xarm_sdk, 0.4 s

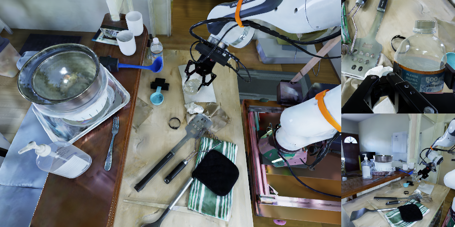R 425 -190 167, 41 60 -69, 88 -45 14, 62. Camera 475 308 862, 4 -45 -89, -100 -9 0
arm.set_servo_cartesian([424.9, -189.9, 166.9, 168.1, -45.5, 71.8])
arm.set_gripper_position(602)

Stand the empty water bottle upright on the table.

arm.set_servo_cartesian([483.9, -156.1, 172.6, 167.1, -64.0, 69.8])
arm.set_gripper_position(215)
